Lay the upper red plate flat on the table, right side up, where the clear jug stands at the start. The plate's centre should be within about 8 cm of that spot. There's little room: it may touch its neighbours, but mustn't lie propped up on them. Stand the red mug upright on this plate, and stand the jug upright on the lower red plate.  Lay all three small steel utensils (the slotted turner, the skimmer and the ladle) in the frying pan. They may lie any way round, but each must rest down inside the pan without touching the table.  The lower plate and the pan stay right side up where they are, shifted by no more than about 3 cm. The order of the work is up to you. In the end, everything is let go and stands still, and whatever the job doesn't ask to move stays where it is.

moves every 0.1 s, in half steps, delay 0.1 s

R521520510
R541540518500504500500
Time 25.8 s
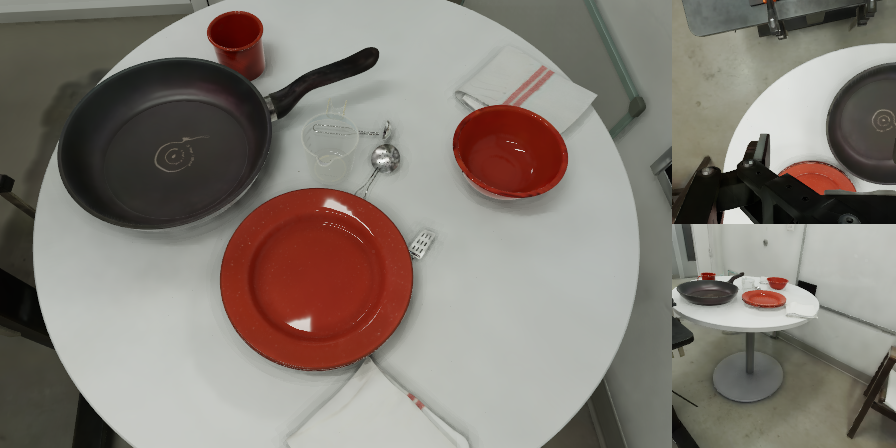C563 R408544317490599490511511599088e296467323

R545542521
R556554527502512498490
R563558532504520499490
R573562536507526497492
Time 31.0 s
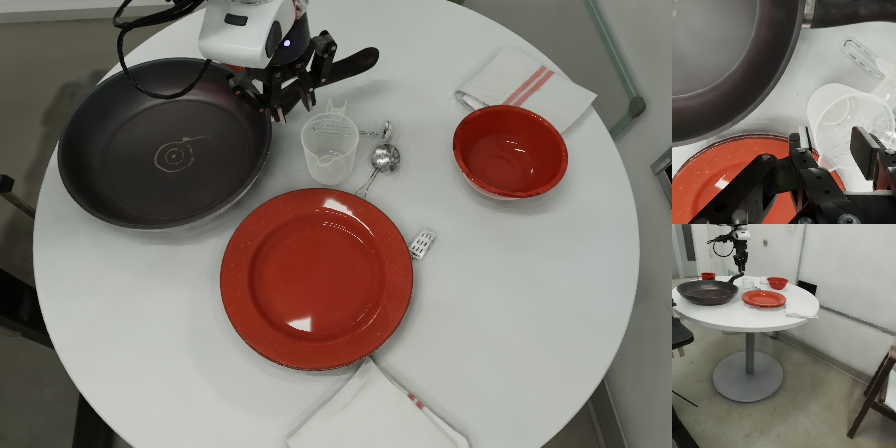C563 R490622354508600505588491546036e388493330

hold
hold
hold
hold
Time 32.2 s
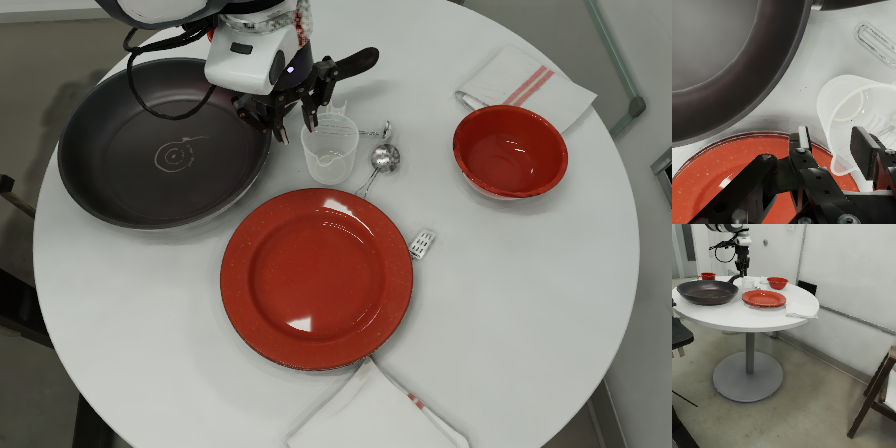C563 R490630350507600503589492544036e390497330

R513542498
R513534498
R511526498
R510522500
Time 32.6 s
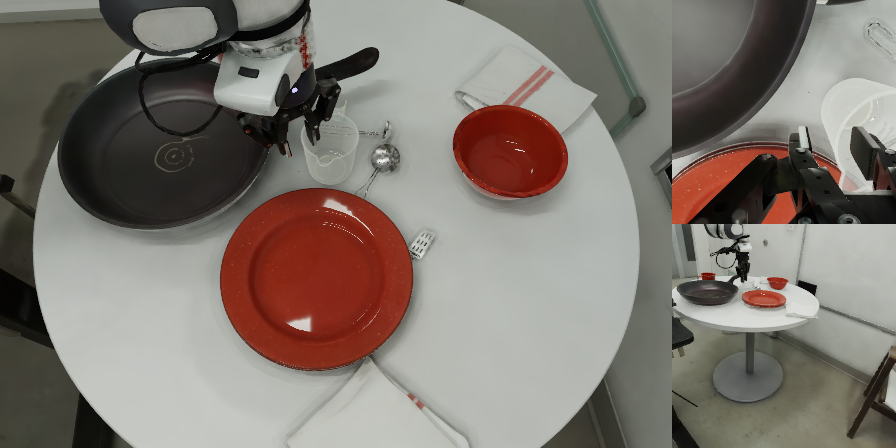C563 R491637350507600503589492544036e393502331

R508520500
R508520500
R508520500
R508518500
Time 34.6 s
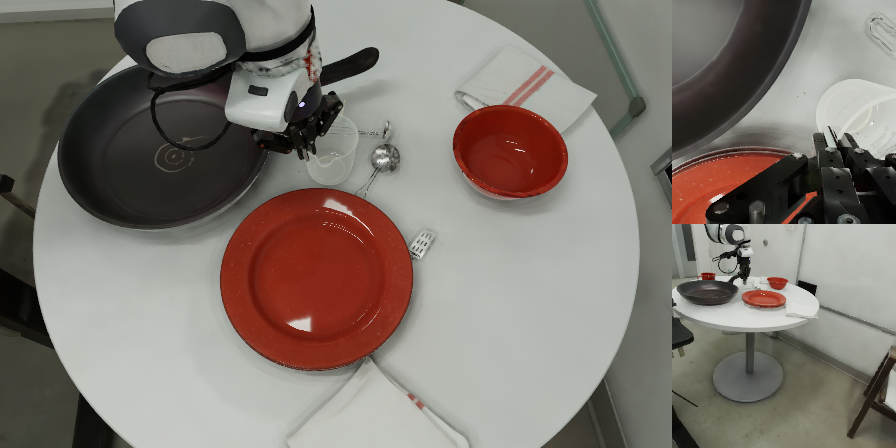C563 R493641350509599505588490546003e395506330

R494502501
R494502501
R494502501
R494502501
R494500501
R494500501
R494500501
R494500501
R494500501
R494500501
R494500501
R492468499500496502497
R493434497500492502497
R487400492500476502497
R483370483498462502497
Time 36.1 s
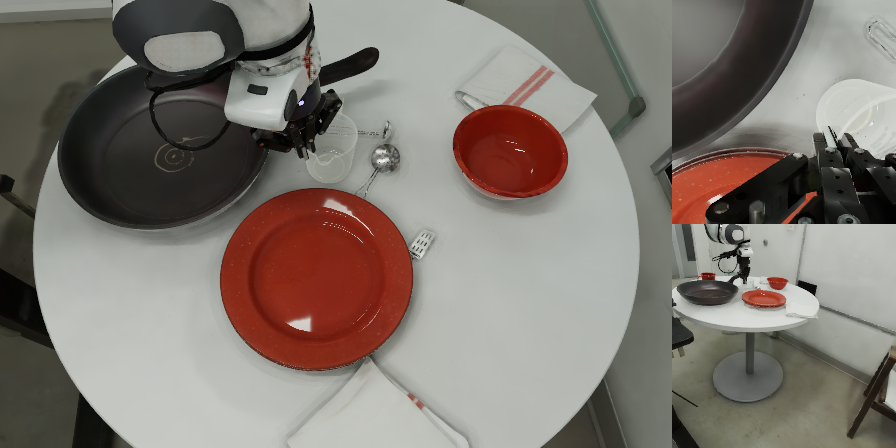C563 R493640350509599505587490548003e395504330

R473354469498452502497
R461350458498448502497
R447362445496446501497
R439372436495444503497
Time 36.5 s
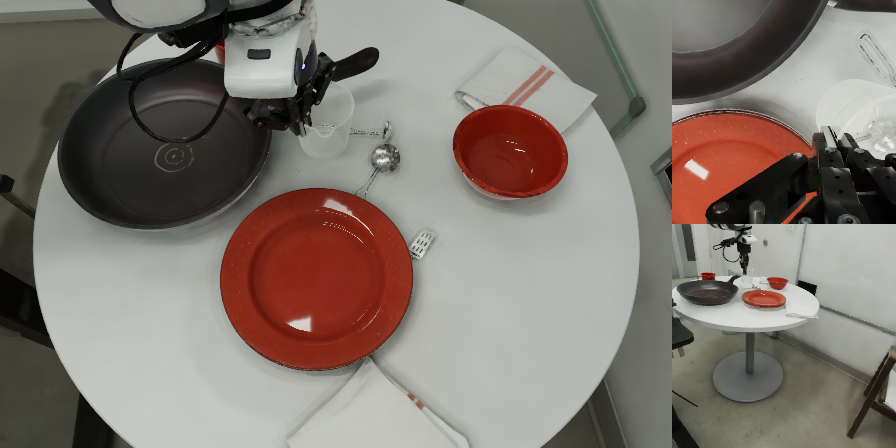C563 R492624348508599508574488566003e389495325

R429390425495444503497
R421400420496444501497
R418418417496446501497
R416430417498448502497
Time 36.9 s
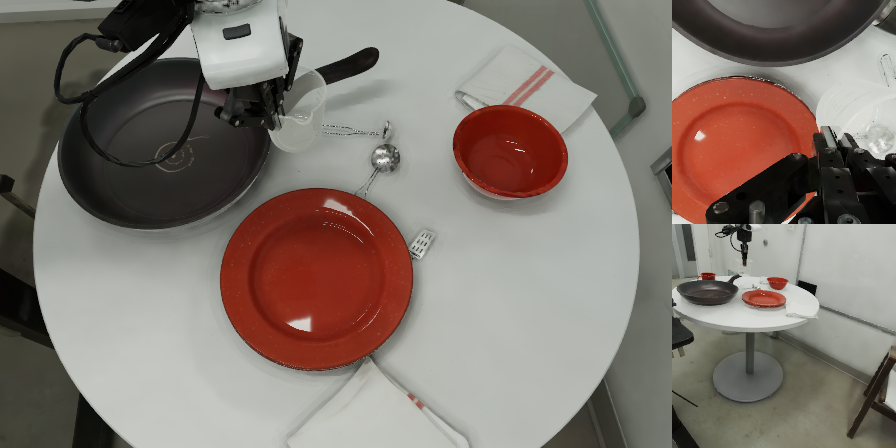C563 R484611339505599510552489585003e380484319

R429444434498460502497
R431452434498462502497
R431458434496460499497
R440462442498464500497
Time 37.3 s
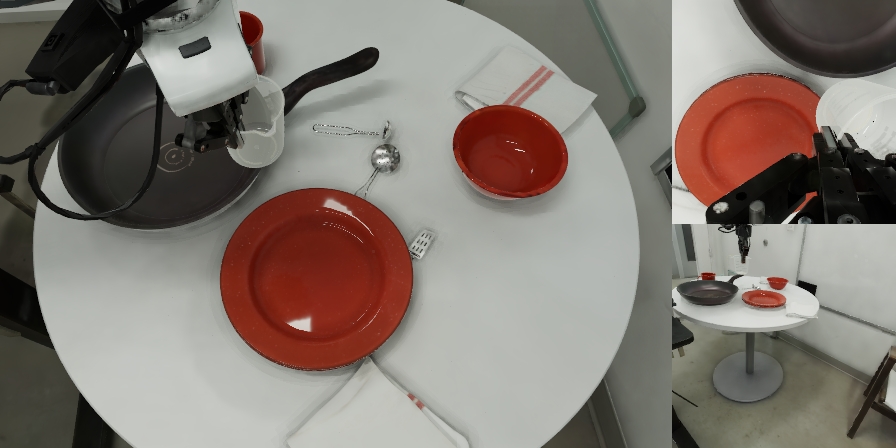C563 R475606329503599511531489594003e372478315

R437466435498464500497
R436468431498460500497
R442470438496466499497
R439478434496464499497
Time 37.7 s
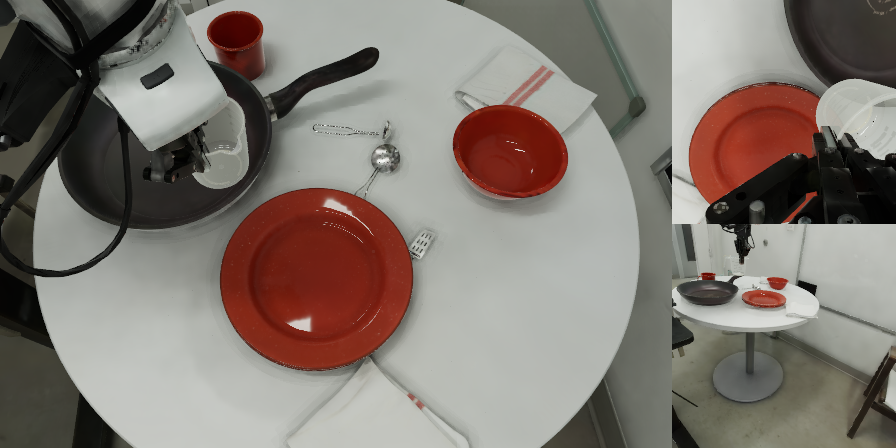C563 R466605320501599511512489599003e366475313

R437484433496460499497
R446484443498466500497
R446496439498464500497
R449506437498460498497
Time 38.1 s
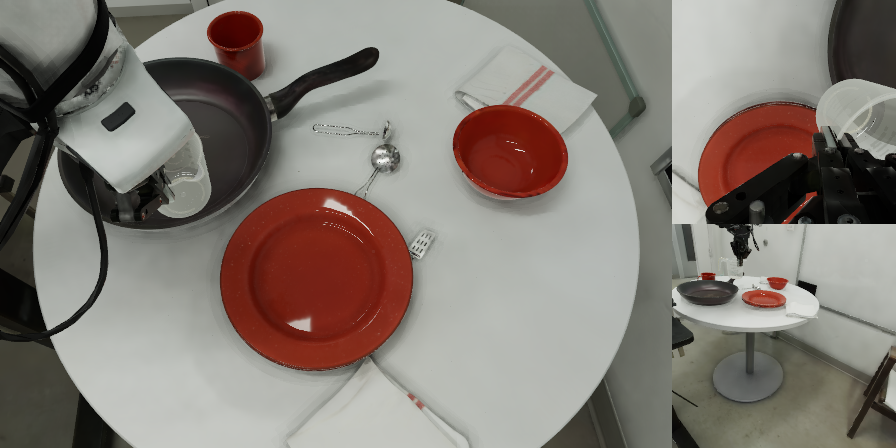C563 R458606311498599511493489599003e363473311

R457508447498466498497
R463522448497464495497
R467534449497460495497
R476532457497466495497
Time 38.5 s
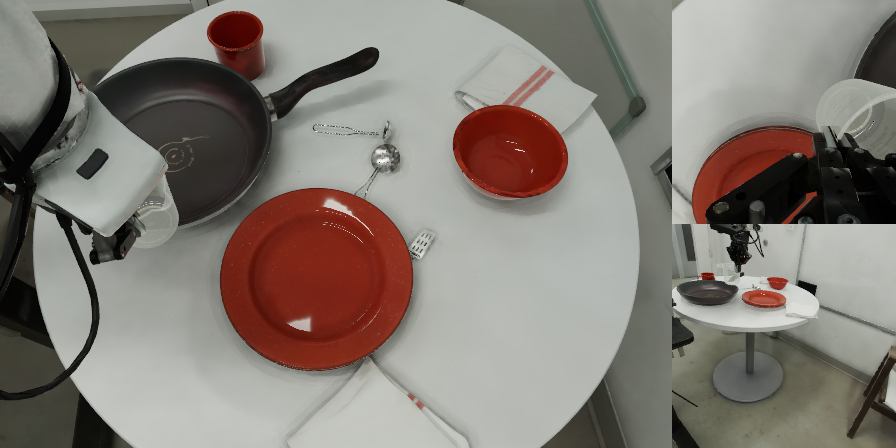C563 R450611304495599511475488596003e362472309

R483548458497464495497
R489562459497460495497
R497558463494464497497
R500568465494462497497
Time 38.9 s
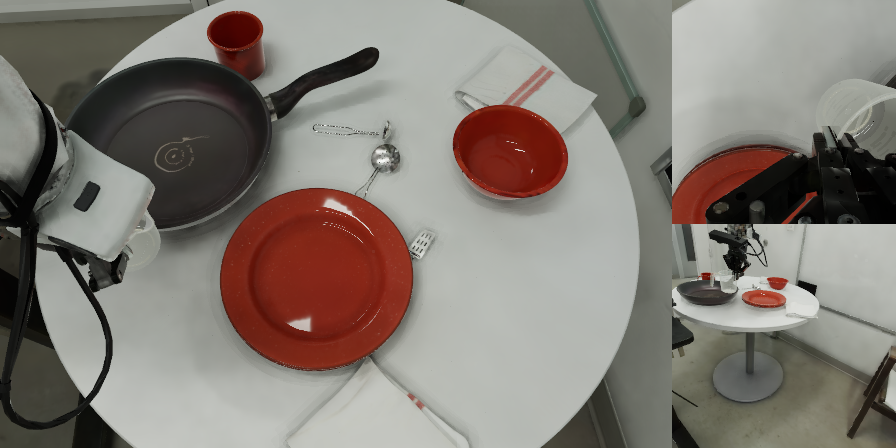C563 R445619301494599511457487590003e364474306

R506570469494462497497
R510568469494464497497
R513548472494474497497
R519538473494484497497
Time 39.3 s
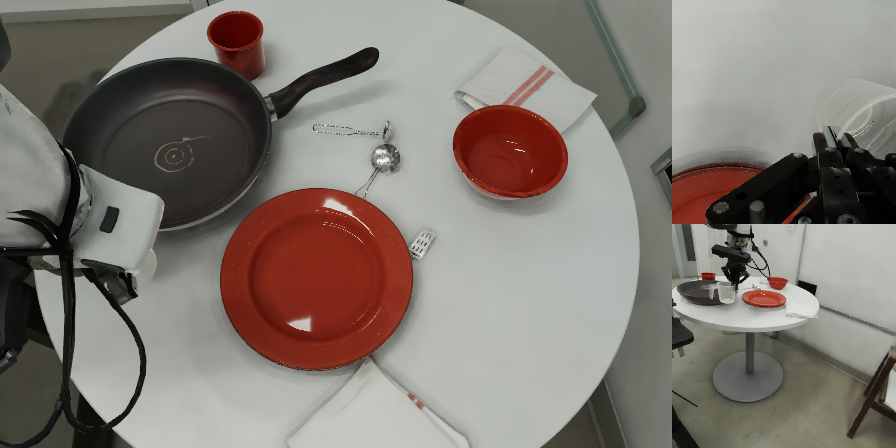C563 R442630299493599511442487581003e369479302

R524530472494490497497
R526526472494494497497
R528524473493494497497
R528522473493496497497
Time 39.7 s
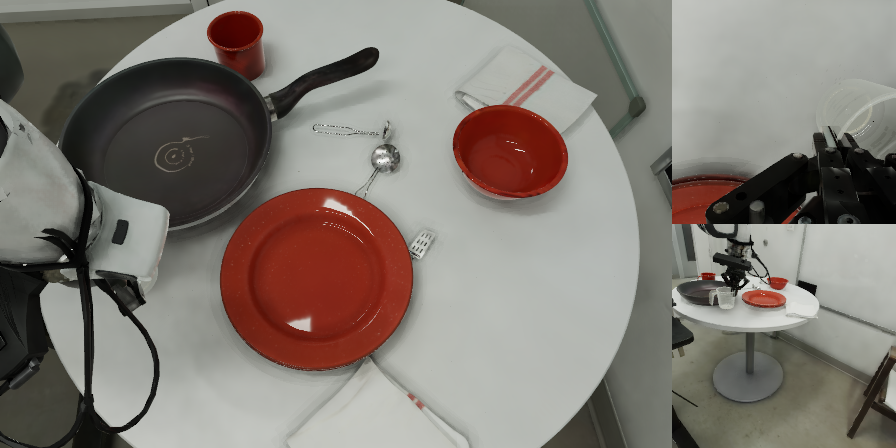C563 R441636299492599511439487578003e372482300

R527514475493496497497
R527512477494498497497
R527512477493498497497
R527508477493498497497
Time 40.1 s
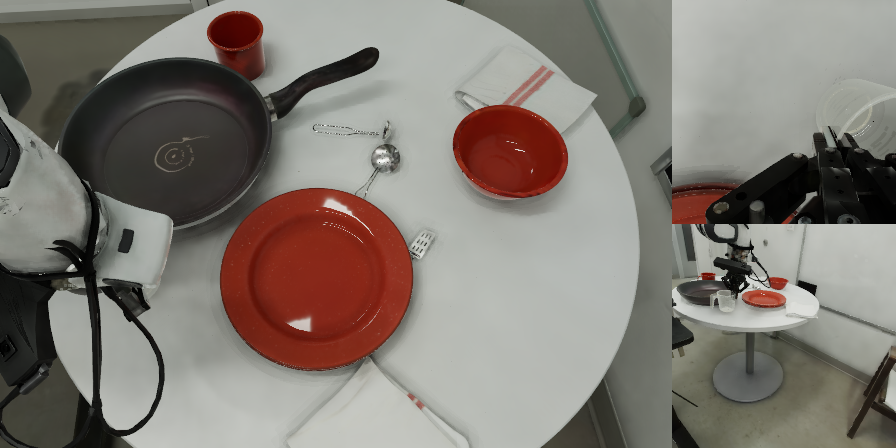C563 R441639299492599511438487577003e374484299

R527506477493498497497
R527504477492498499497
R529502477492498499497
R529502477492498499497
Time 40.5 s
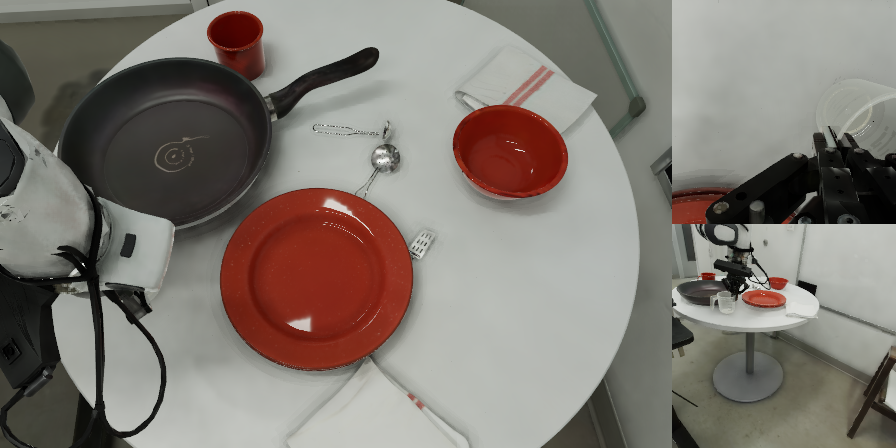C563 R441641299493599511438487577003e375485298

R526500479492498499497
R526498479493498497497
R524498478493498497497
R524498478493498497497
R524498478492498499497
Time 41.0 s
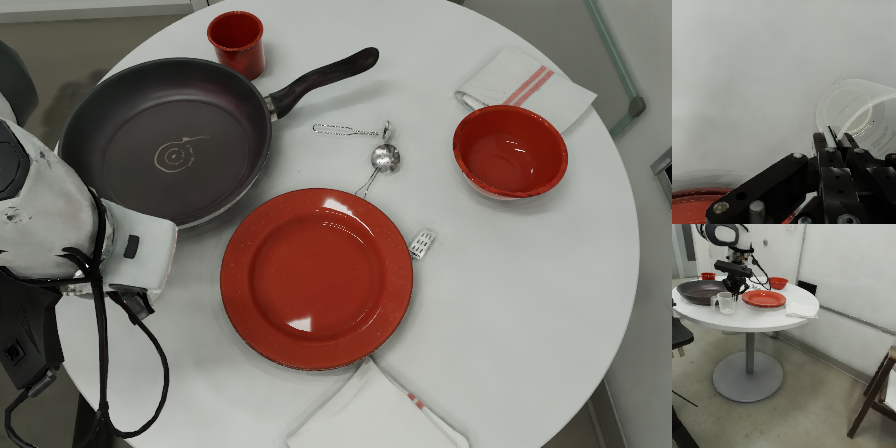C563 R442641298493599511438487577003e376485298

R522498482494500499497
R516498489
R509498496
R500498500
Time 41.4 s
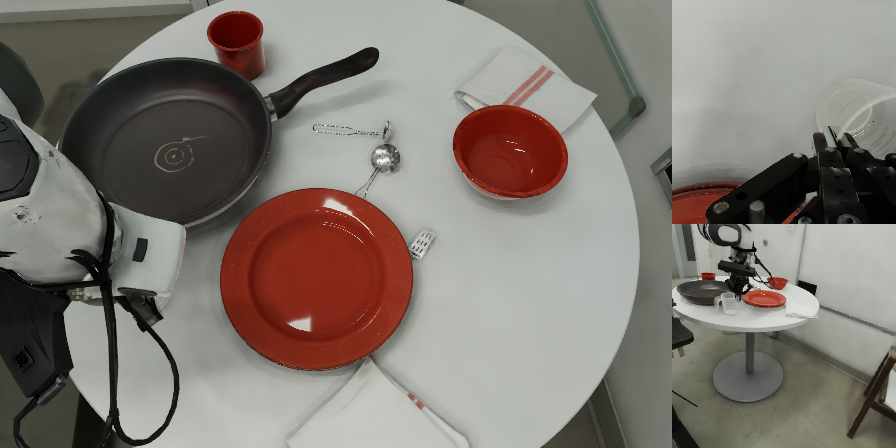C563 R445641296494600508437490577003e377486298

hold
R496500501
R494500501
R496500501
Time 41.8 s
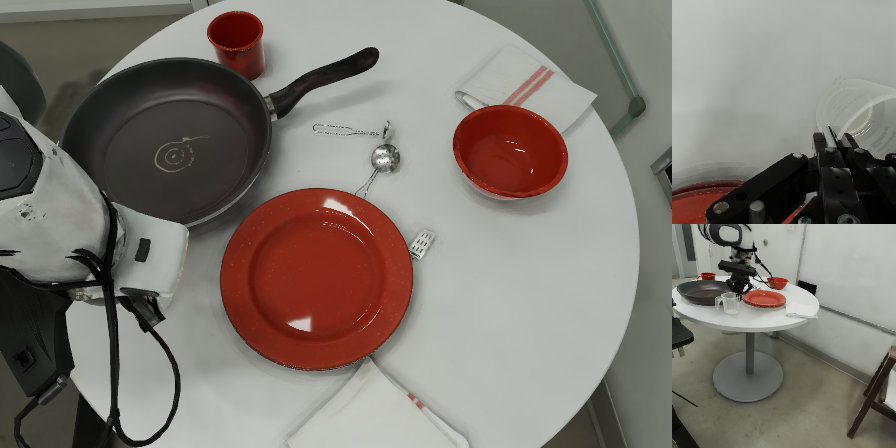C563 R446641296494600508437491577003e377486299

R496500501
R496500501
R496500501
hold
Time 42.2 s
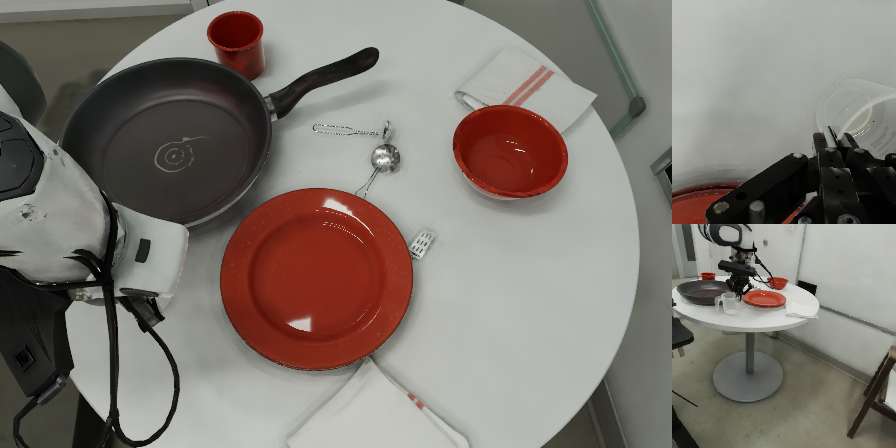C563 R445641296494600508438490577003e377486299

hold
R498498502500498500533
R498498502500498500533
R498498502500498500531
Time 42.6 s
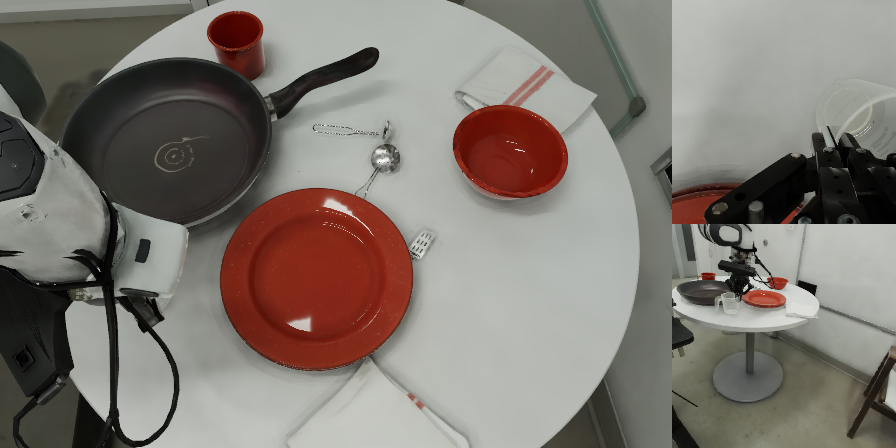C563 R445641296493599508437490577010e377486299

R500498500500500498521
R502498500500500498512
hold
hold
